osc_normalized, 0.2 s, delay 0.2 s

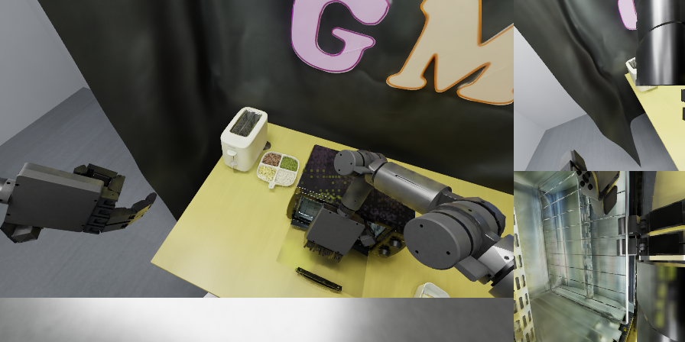R 373 -279 78, 73 -33 -59, 3 -85 52, 22, tips -108 -53 141, -110 -79 139, -90 -99 141, -52 -80 41, -34 -101 42. L 354 402 364, 90 29 -33, 29 -96 -4, 163, tips -105 6 160, -199 182 118, -177 207 118, -47 84 40, -29 104 40. Base. Camera 36 0 850, 59 0 -81, 0 -100 0

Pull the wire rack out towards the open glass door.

[-0.047, 0.021, 0.012, 0.001, -0.001, -0.007, 0.80, 0.001, -0.006, -0.005, 0.000, 0.000, 0.000, 0.000, 0.000, 0.000, 0.000, 0.000, 0.000, 0.000, 0.000, 0.000, 0.000, 0.000, 0.000, 0.000, 0.000, 0.000, -0.93, 0.000, 0.000, 0.000, 0.000, 0.000, 0.000, 0.000, 0.000, 0.000, 0.000, 0.000, 0.000, 0.000, 0.000, 0.000, 0.000, 0.000, 0.000]
